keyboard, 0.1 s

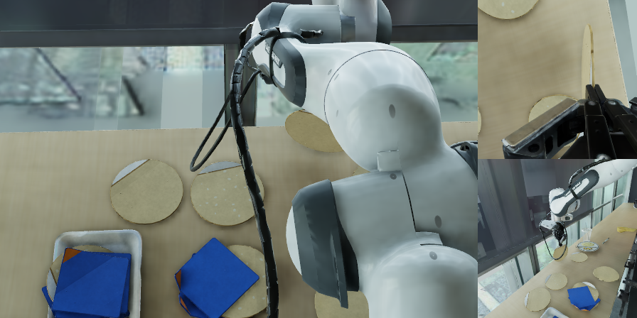R 147 1064 772, -1 100 -1, 26 1 97, 3. Camera 1211, 0 85 53, 100 0 0

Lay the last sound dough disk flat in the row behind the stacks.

> a1 f2 s2
